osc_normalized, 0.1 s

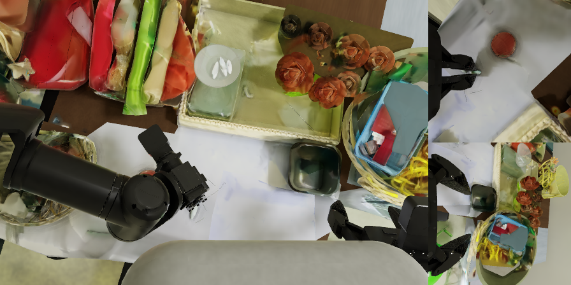R 272 -221 182, 57 10 -81, 16 -99 -1, 92. L 210 114 15, 0 -1 -100, 76 -65 1, 5. Camera 161 43 955, 19 5 -98, 27 -96 0

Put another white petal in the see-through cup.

[0.000, 0.000, 0.000, 0.000, 0.000, 0.000, -1.00, 0.004, -0.003, 0.006, 0.000, 0.000, 0.000, 1.00]
